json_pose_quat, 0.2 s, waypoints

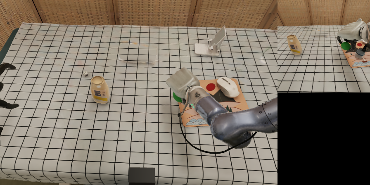R 425 -120 71, 1 0 -100, 83 55 1, 47, tips -16 94 120, -32 134 142, -36 80 97, -44 81 71, -62 81 66. L 363 406 182, 55 -37 -75, 82 11 55, 103, tips 4 68 142, 16 159 145, 22 76 85, 36 79 71, 53 80 66. Camera 8 -1 699, 56 4 -83, 5 -100 -1
{"right": {"position": [0.425, -0.120, 0.071], "rotation": [0.004, 0.473, 0.881, 0.001], "gripper": 0.047, "thumb": [-0.016, 0.094, 0.120], "index": [-0.032, 0.134, 0.142], "middle": [-0.036, 0.080, 0.097], "ring": [-0.044, 0.081, 0.071], "little": [-0.062, 0.081, 0.066]}, "left": {"position": [0.363, 0.406, 0.182], "rotation": [0.349, 0.662, 0.659, 0.070], "gripper": 0.103, "thumb": [0.004, 0.068, 0.142], "index": [0.016, 0.159, 0.145], "middle": [0.022, 0.076, 0.085], "ring": [0.036, 0.079, 0.071], "little": [0.053, 0.080, 0.066]}}

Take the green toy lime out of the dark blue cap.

{"right": {"position": [0.426, -0.101, 0.055], "rotation": [0.003, 0.473, 0.881, 0.001], "gripper": 0.000}}
